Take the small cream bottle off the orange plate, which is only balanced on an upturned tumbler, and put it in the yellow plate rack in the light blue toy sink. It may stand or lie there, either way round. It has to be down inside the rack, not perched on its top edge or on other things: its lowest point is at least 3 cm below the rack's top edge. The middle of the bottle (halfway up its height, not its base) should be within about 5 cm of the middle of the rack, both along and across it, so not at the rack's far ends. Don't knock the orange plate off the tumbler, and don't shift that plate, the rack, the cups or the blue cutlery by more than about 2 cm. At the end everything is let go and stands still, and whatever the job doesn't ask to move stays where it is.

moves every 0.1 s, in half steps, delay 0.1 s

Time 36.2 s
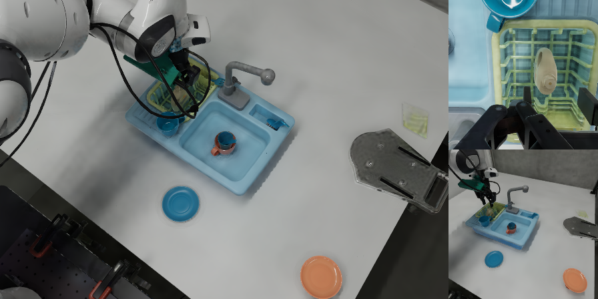C566 R469724400499600500419499558055e416598314

R497446486
R499488486
R502510489
R505514493
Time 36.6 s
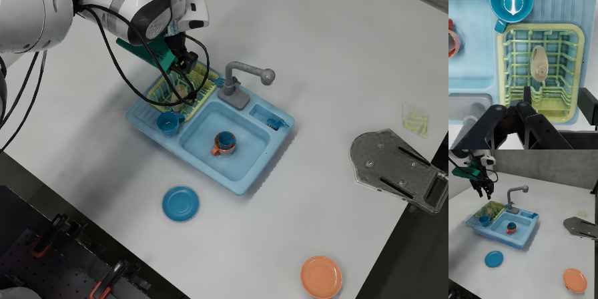C566 R468716399498600500419498558055e415592310

R505510497
R506506501
R507504505
R506504507
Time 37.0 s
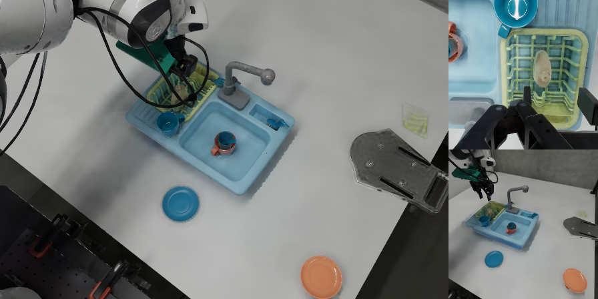C566 R468717398499600499418500557055e415592310

R504504507
R504504507
R501504506
R501502504
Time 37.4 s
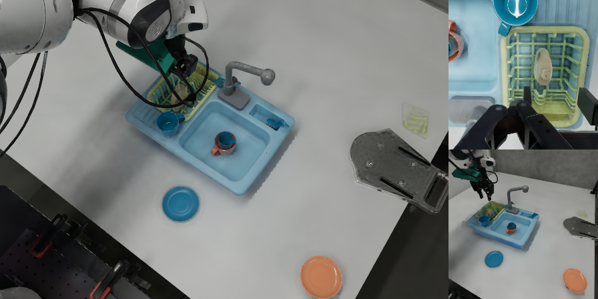C566 R469717398500600500419500558055e414592310

hold
hold
hold
hold
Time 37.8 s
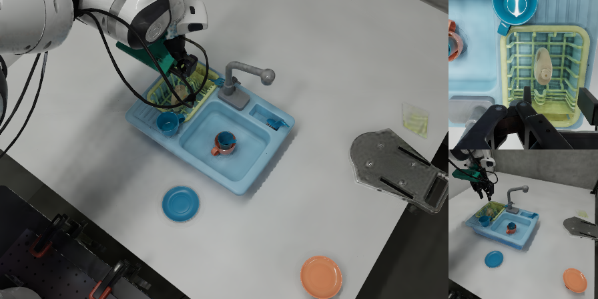C566 R469717399500600500419500558055e414593310

hold
hold
hold
hold
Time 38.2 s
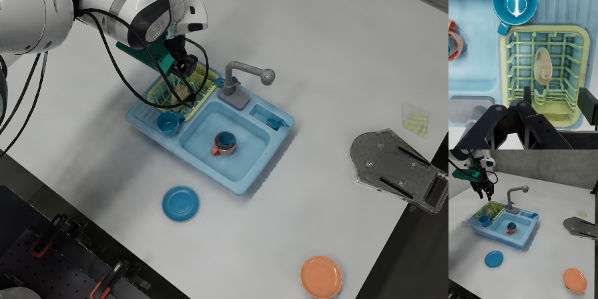C566 R469717399500600500419500558055e414593310

hold
hold
hold
hold
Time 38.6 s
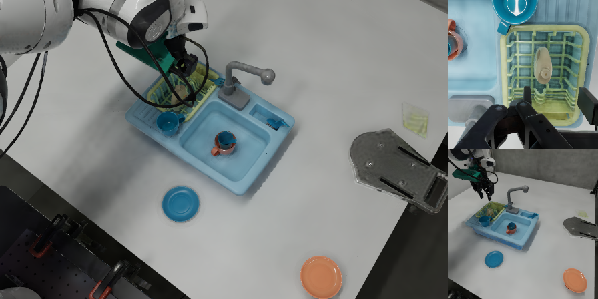C566 R469717399500600500419500558055e414593310

hold
hold
hold
hold
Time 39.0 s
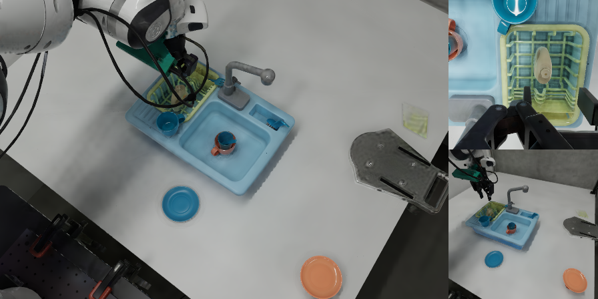C566 R469717399500600500419500558055e414593310

done
